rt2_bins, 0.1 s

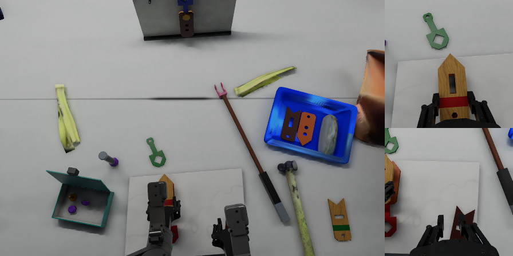R 430 -63 128, 58 10 -81, 16 -99 0, 24. L 481 104 69, 59 5 -81, 9 -100 0, 47. Camera 451 8 864, 30 3 -95, 2 -100 -2

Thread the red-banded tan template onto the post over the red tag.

0 128 128 128 128 128 128 168 128 128 128 128 128 128 249
